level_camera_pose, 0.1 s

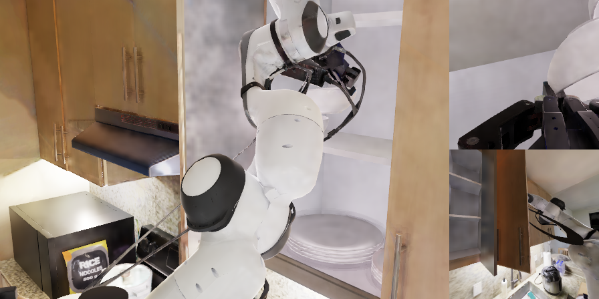R 312 86 1116, 57 66 49, -53 -16 84, 5. Camera 545, 0 21 98, 100 0 0
R578522529557566549447484584005

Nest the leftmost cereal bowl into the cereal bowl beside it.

R573521539543565563428483567000
